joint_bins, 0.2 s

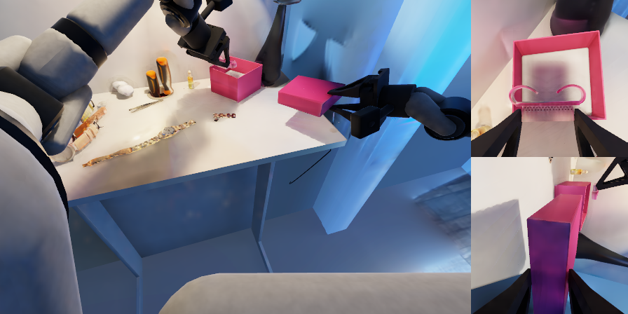R joints -33 92 -37 -132 -18 -18 -2, 495 -150 80, 62 70 -36, 24 27 93, 32. L joints -58 31 -28 -92 48 72 -18, 644 101 101, 49 -40 -77, -64 -77 0, 47. Torso joints 707. Base. Camera 64 62 348, 70 0 -72, 0 -100 0

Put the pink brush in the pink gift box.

128 128 128 128 128 128 128 84 111 100 115 171 102 121 108 118 128 128 128 128
